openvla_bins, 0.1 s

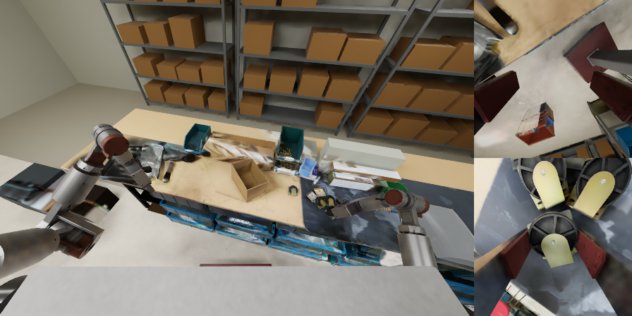R 491 275 819, -22 45 86, 92 -19 34, 49. L -415 121 735, 3 67 74, 72 49 -48, 84. Base. Camera 830, 1 -67 -74

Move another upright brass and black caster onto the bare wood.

131 126 121 128 122 119 21 128 128 128 128 128 128 255 128 128 128
